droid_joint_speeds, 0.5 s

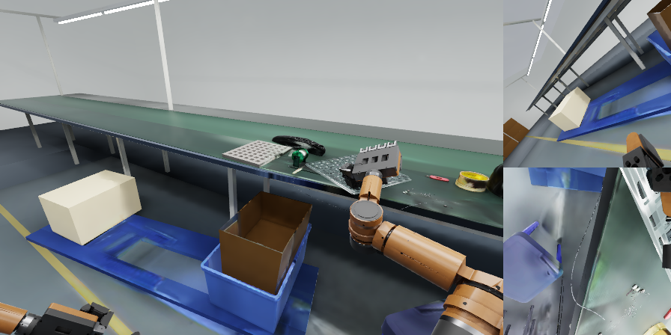R joints 157 -90 62 31 -76 -68 -110, 880 -441 23, 25 -36 -90, -37 82 -44, 9, tips -95 -83 139, -81 -92 137, -53 -102 133, -36 -90 44, -19 -109 34. L joints -75 -78 -152 93 -77 -116 -2, 570 502 -292, 88 28 -38, 27 -96 -7, 151, tips -94 46 167, -183 208 115, -159 232 111, -37 90 42, -18 109 35. Torso joints 179. Base. Camera 82 0 420, 92 1 -39, 1 -100 -1

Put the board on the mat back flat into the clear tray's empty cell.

[0.00, 0.00, 0.00, -0.01, 0.00, 0.00, 0.00, 0.91, 0.000, 0.000, 0.000, -0.002, -0.005, 0.008, -0.008, -0.014, 0.008, 0.000, 0.000, 0.000, 0.000, 0.000, 0.000, 0.00, 0.00, 0.00, 0.00, 0.00, 0.00, 0.00, 0.00, 0.000, 0.000, 0.000, 0.000, 0.000, 0.000, 0.000, 0.000, 0.000, 0.000, 0.000, 0.000, 0.000, 0.000, 0.000, 0.000, 0.000, 0.000, 0.000]
